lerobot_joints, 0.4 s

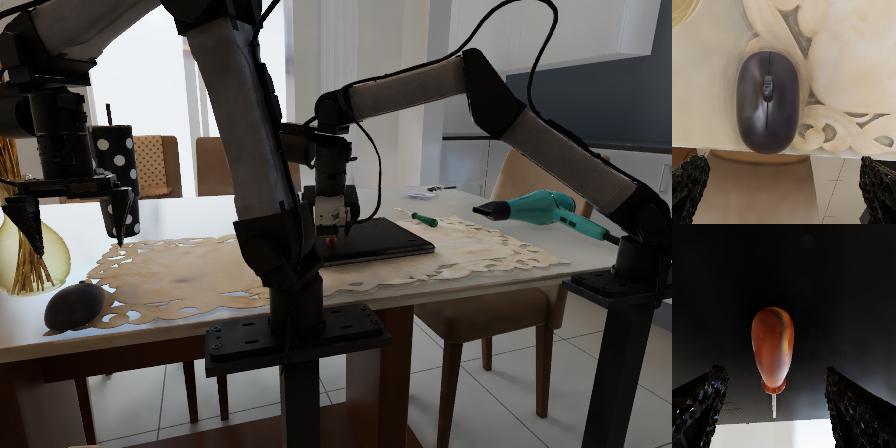R joints 57 146 132 -69 19 -112, 327 137 46, 33 -8 -94, 22 98 -1, 64. L joints 54 104 81 -70 -3 49, 180 535 101, -7 -2 -100, 8 -100 1, 94. Camera -423 351 268, 92 -28 -26, -29 -96 0
{"right_j1.pos": 57.1, "right_j2.pos": 146.0, "right_j3.pos": 132.1, "right_j4.pos": -68.9, "right_j5.pos": 18.9, "right_j6.pos": -112.1, "right_grip.pos": 68, "left_j1.pos": 53.9, "left_j2.pos": 104.0, "left_j3.pos": 80.8, "left_j4.pos": -69.7, "left_j5.pos": -2.7, "left_j6.pos": 48.8, "left_grip.pos": 100}

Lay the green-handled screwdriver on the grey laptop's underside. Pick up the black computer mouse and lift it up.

{"right_j1.pos": 56.4, "right_j2.pos": 141.7, "right_j3.pos": 134.9, "right_j4.pos": -73.9, "right_j5.pos": 18.8, "right_j6.pos": -110.0, "right_grip.pos": 68, "left_j1.pos": 53.9, "left_j2.pos": 104.0, "left_j3.pos": 80.8, "left_j4.pos": -69.7, "left_j5.pos": -2.9, "left_j6.pos": 48.9, "left_grip.pos": 100}
